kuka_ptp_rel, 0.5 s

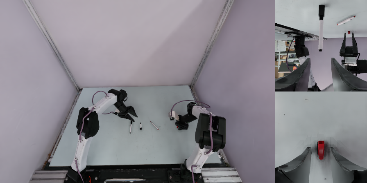R joints -16 107 67 -54 -29 -98, 311 -342 23, 7 49 -87, 99 -16 -1, 34. L joints -27 134 118 -79 38 -85, 335 -7 121, -32 -52 -79, 87 -50 -3, 35. Camera -86 -54 864, 68 2 -74, -1 -100 -3

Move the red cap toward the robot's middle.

R: PTP_REL {A1 -0.16, A2 0.03, A3 -0.41, A4 0.35, A5 0.01, A6 -0.22}
R: GRIP(34.1)
L: GRIP(35.8)
